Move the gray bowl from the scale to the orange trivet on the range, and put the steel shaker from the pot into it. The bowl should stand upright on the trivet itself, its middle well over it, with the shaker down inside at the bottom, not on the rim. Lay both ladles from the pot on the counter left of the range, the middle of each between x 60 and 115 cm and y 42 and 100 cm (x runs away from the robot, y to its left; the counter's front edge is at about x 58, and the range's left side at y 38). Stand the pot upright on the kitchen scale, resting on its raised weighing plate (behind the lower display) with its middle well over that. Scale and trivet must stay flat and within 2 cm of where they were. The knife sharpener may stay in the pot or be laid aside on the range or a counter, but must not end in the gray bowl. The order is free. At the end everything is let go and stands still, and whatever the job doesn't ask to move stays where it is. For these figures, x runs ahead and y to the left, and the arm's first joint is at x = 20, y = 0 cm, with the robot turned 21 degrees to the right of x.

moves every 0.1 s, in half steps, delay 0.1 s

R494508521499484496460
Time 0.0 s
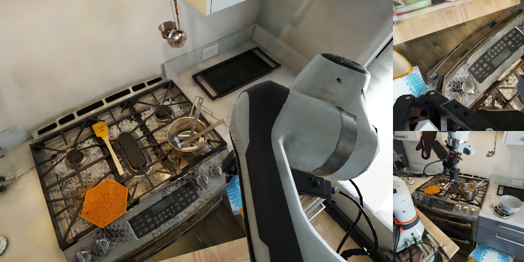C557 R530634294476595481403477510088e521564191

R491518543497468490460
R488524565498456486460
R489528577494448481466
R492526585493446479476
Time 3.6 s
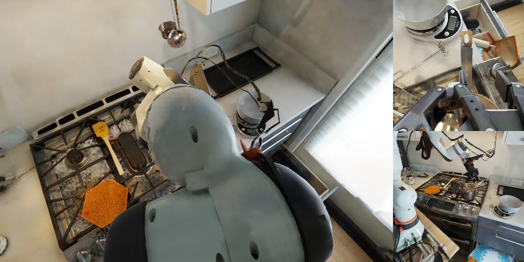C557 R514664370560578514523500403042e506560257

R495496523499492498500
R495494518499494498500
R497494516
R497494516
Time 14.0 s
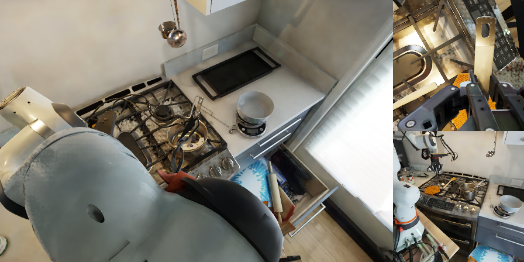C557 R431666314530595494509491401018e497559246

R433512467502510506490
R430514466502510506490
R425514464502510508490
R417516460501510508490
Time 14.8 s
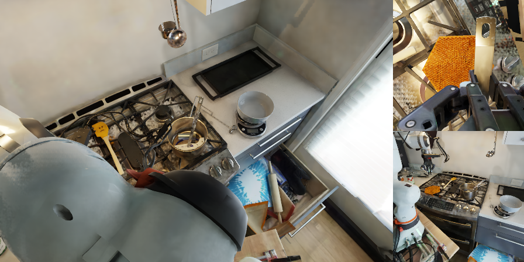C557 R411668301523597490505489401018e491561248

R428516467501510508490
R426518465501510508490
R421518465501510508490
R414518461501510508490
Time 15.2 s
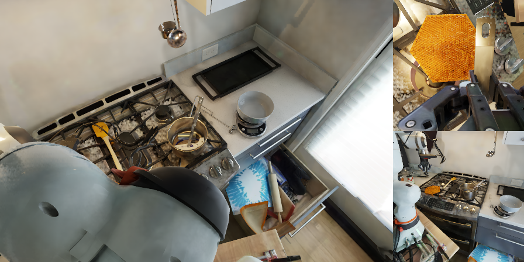C557 R401670295519597488503487401018e487562249

R426516467502510508490
R424516466502510508490
R421516463501510508490
R413516459501512508490
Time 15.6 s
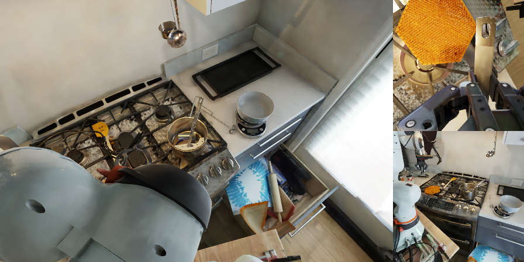C557 R390671288515598487502486401018e483565251

R426516465501510508490
R423518464501510508490
R421518463501510508490
R412518457501512508490
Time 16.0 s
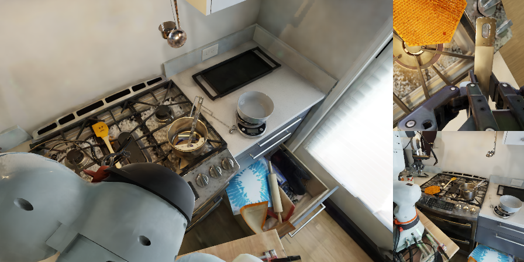C557 R380672282511598485500485401018e479567252

R426516465500510506490
R422516462500510506490
R424516466501510508490
R424516468501510508490
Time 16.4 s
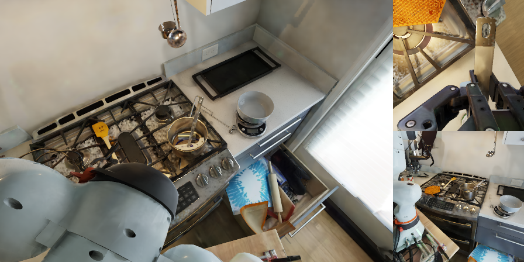C557 R370673276508598484498484401018e474570253

R431516470500510506490
R441514473500510506490
R449512479502508506490
R457512485501508504490
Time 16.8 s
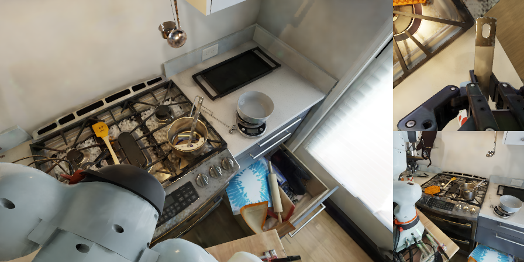C557 R362675271504598482497482402018e471573254

R464510487501508504490
R469510489501508504490
R472510490503508503490
R472510490503508503490
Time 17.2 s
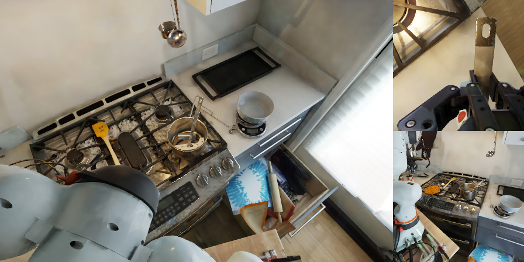C557 R359675269503598482496482402018e469575254

R471510488503506503490
R476508491503506503490
R481508494503506501490
R485508499503506501490
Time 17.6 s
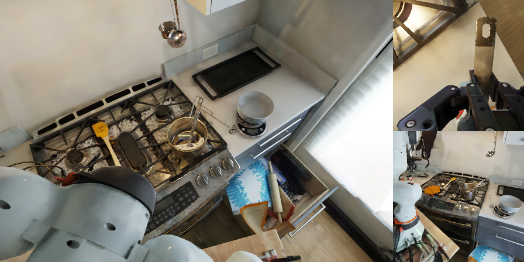C557 R356675268502598481496481402018e468575254

R487508500503506501490
R489508499503506501490
R491508499503506501490
R493506498
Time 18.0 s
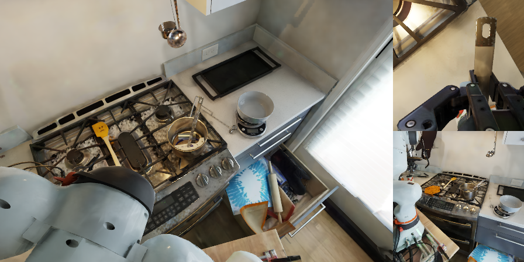C557 R356676268502598481495481402018e467576255

R496504499
hold
hold
R502502506
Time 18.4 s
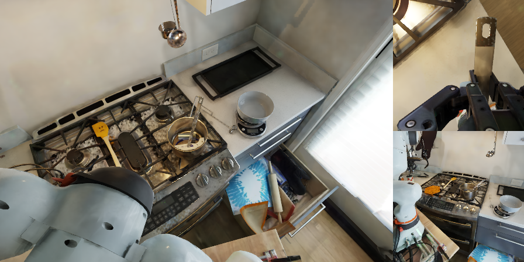C557 R355676267501598481493481402018e467576254

R502502506
R504502505
R504502505
R503502503
R503502503
hold
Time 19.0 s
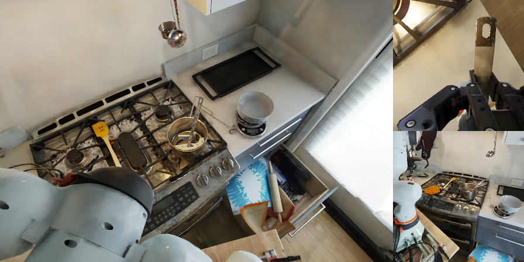C557 R355676268501598482494482402018e467576254

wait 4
R494510489503514495490
R487522481503530491490
R480532471504542488490
R472538467504548488490
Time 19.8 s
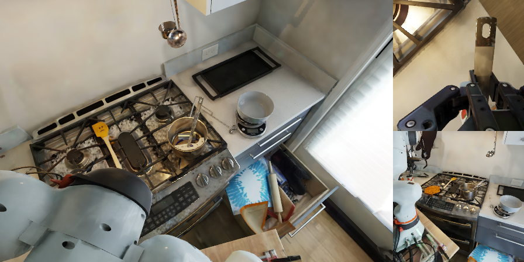C557 R354679265503599484478485404018e465577253

R466538467504550488490
R465536469504550488490
R464538474504552486490
R463542476504552486490
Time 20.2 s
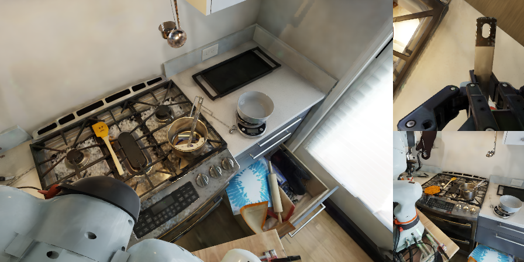C557 R351686260505599485453489412018e460581251

R463552478504550486490
R466562480504548486490
R470576485504542488490
R471586488503538491490
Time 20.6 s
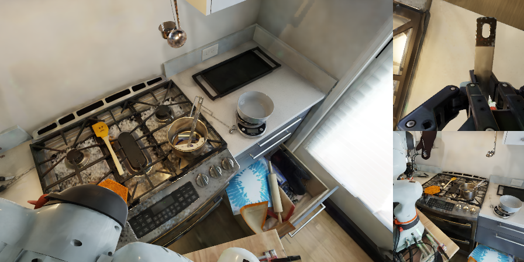C557 R348694256508599486435494424018e455586250

R472594492503536491490
R478570497502526493490
R479570499503520495490
R481564500501514496490
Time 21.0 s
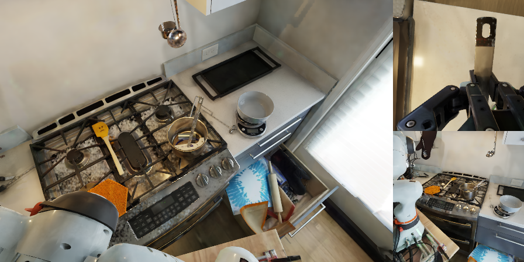C557 R346707255509599486424498435018e450593249

R483562499501512497490
R483558499501510497490
R485550501501510497490
R485530501501506497490
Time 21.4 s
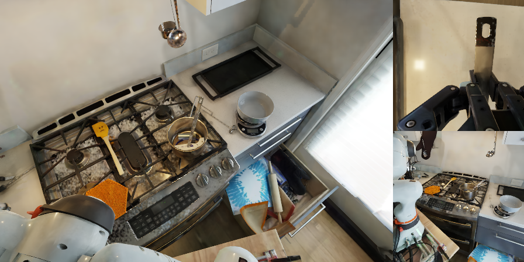C557 R346716255510599486421500439018e447598250

R488524502
R488518502
R490518501
R490520501
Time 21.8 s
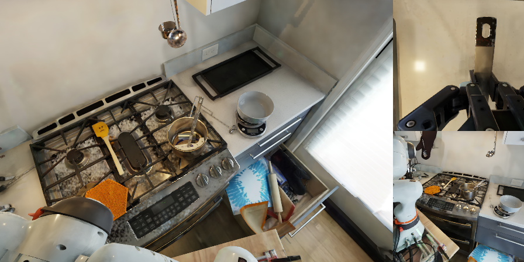C557 R345719255510599486420500440018e445600249

R492522501
R492522502
R492522502
R492514502
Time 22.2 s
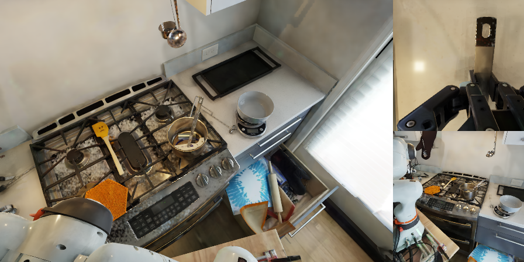C557 R345722255510599486420500440018e445602250

R492508501
R492504501
R492500501
R492500502500502500524
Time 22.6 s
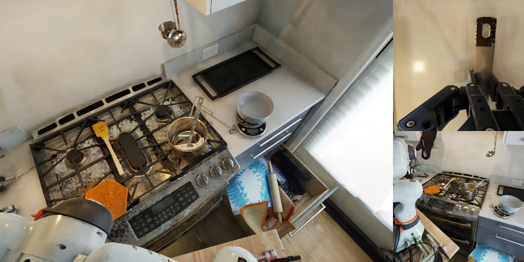C557 R345723255510599487420500440018e444603250

R494502502499502498524
R498502501499500498524
R502502499499500498516
R506502498499500498506
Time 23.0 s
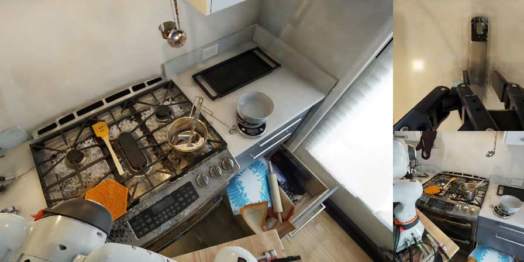C557 R343723255509599487420500441042e444604250

R506500498
R506498498
R504498499
hold
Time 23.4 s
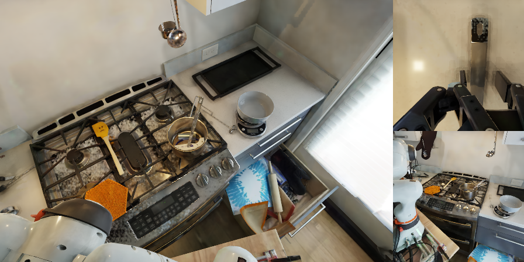C557 R344724255510599487420500441041e444604250

hold
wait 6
R497466505
R494432508
R500400519
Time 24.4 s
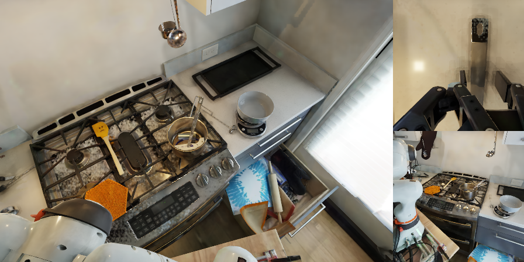C557 R343722255510599487420500441041e444602250

R507380527
R525386538500502500500
R540402546500504500500
R554430550
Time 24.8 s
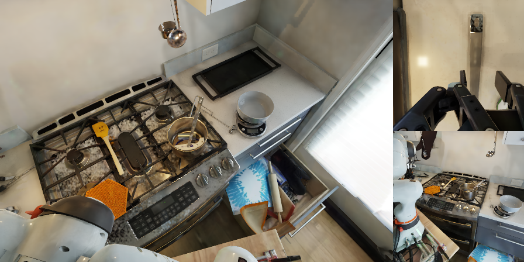C557 R343705261510599489419501442041e448596250

R568454547500504500500
R581472549500504500500
R590480550501504502500
R593484554501502504500
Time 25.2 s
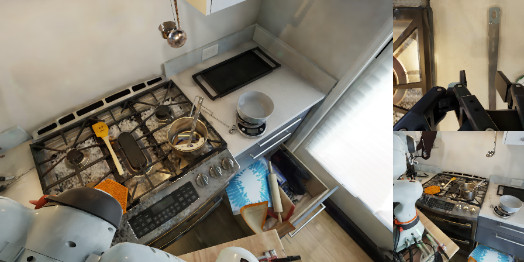C557 R351698270511599490416504445041e453589251

R576486540
R576486540500502506500
R579488542502502506500
R583488547502502506500
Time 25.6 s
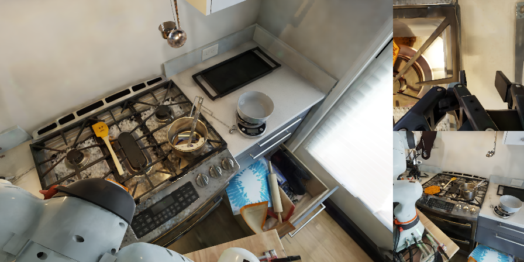C557 R362696279511599492415506448041e460582253

R571490538500500506500
R574488539502502508500
R576486540502502508500
R582484545504502507500
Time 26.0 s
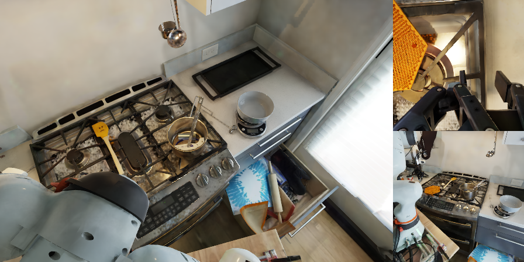C557 R372695287511599494413507451041e466576253

R571486536502502508500
R572486540505502509500
R574486541507502508500
R583484547507504508500
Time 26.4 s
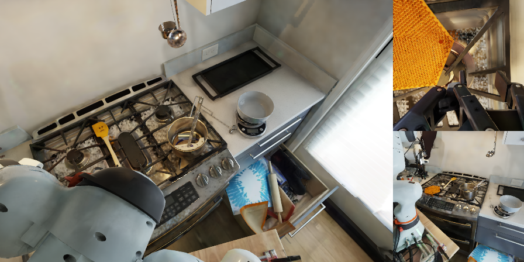C557 R381693295510599496411507455041e472572253

R571486538506502506500
R574484541508502506500
R575484543511504507500
R581482549511504507500
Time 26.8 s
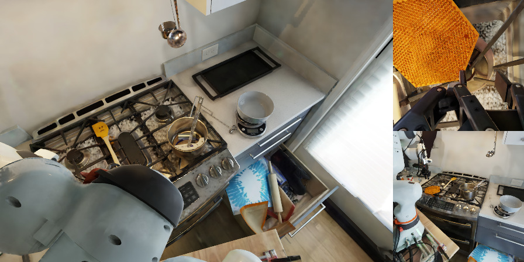C557 R389691301509600498409508459041e477568252

R569486538511504507500
R572482540511504507500
R574482541513506506500
R583480547515508506500
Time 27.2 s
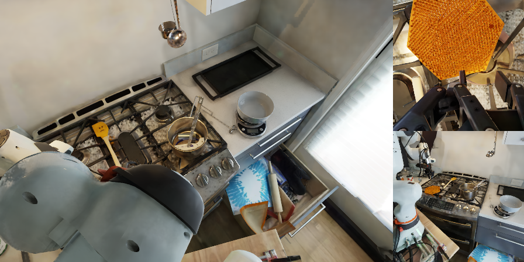C557 R399689309508600502407508464041e482565251

R571484538513506506500
R571482538513508506500
R574482539515508506500
R580480545515510506500
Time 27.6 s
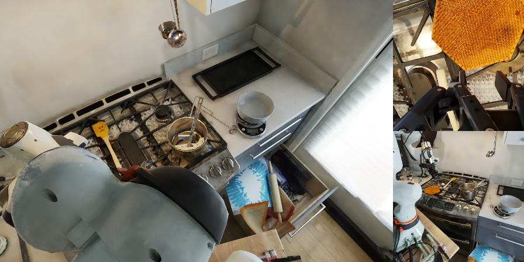C557 R409686317508599507405509470041e488562250

R566484535513508506500
R569482536513510506500
R569482538515510506500
R578480544516510505500
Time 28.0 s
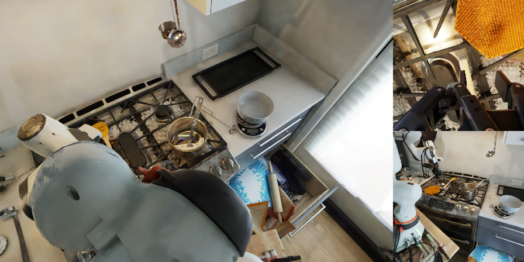C557 R418684324507599512403510477041e493560248

R566484535515508506500
R566482535515508506500
R569482536515510506500
R575480543515510506500
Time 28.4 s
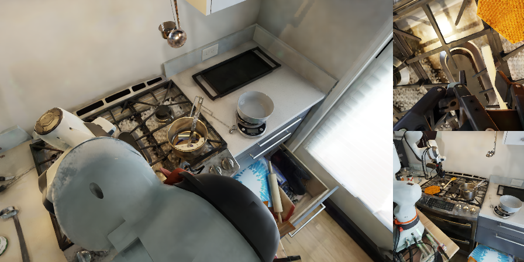C557 R428681332508598517402511484041e497559247

R564484534513508506500
R564484536513508506500
R565482538515508506500
R571480542516510505500
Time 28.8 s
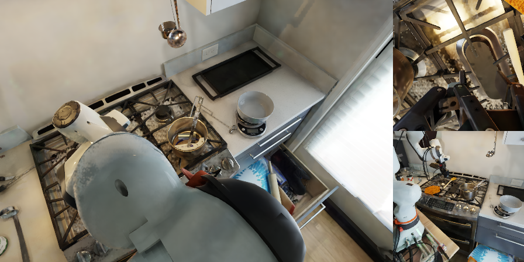C557 R438678340508597522401511491041e501558246

R559484533515508506500
R562484534513508506500
R564484536513508506500
R571482542515508506500
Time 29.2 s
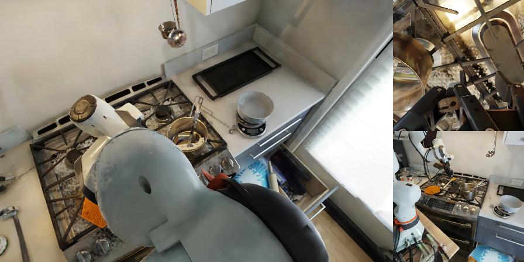C557 R448676347509596527401510499041e504557246

R559484533514506504500
R559484533514506504500
R560482535515508506500
R566480541515510506500
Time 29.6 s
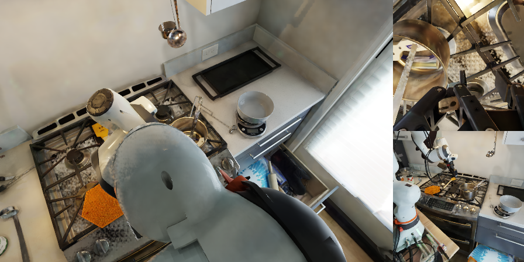C557 R458673355511594531401510505041e507557245

R557484534513506506500
R558484536514506504500
R559484538514506504500
R564482542516508505500
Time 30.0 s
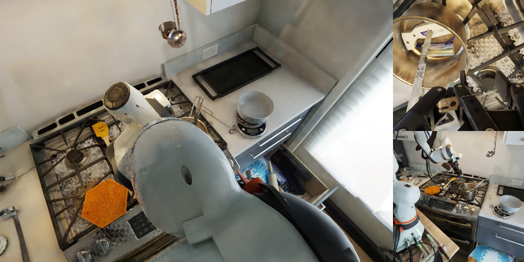C557 R468670362512593536401508513041e509557246

R554484535512506504500
R554482537514506504500
R555480541514508504500
R560478550516508503500
